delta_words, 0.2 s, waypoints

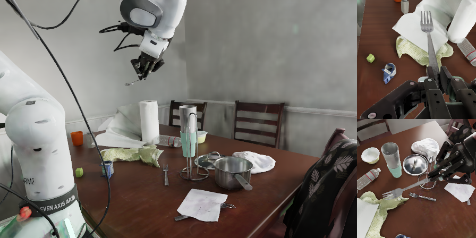R -141 2 847, -43 65 63, 79 -7 61, 16. Camera 443, -1 21 98, 100 4 0

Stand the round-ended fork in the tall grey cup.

R right 15 up 61 away 54 tipnear 5 ccw 8 tipright 8 close 16
